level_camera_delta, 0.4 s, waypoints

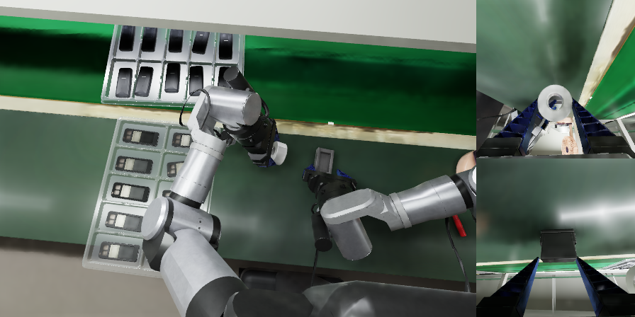R 258 840 198, 13 82 56, -98 0 21, 75. L 106 793 236, 41 91 -9, 21 0 98, 63. Camera 876, 0 96 27, 100 0 0

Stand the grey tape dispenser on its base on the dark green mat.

R524456482500500501506 L549504496501501500459
